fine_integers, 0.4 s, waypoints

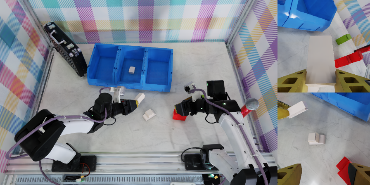R 219 -186 165, 38 64 -67, 57 -73 -37, 59. L 261 23 112, 48 -80 -36, -43 -57 70, 31. Camera -165 -12 950, 50 1 -87, -1 -100 -2
21877,-18596,16523,-23586,-6169,-7735,5899,26099,2262,11162,20208,-1842,8209,3104

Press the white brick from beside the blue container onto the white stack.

22798,-16379,18387,-20816,-2351,-7773,5870,24307,-750,16252,17626,1026,5896,0
